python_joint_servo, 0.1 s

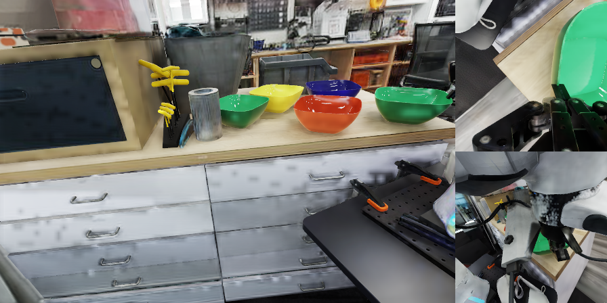R joints -24 -23 -41 -157 9 139 -13, 234 -301 90, 30 19 -93, 79 50 36, 2. Camera -102 584 311, 82 -33 -47, -41 -91 -8
arm.servo_j([-0.413, -0.404, -0.708, -2.744, 0.166, 2.418, -0.221])
arm.gripper.move(0.002)

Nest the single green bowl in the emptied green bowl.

arm.servo_j([-0.451, -0.490, -0.624, -2.736, 0.125, 2.341, -0.123])
arm.gripper.move(0.000)
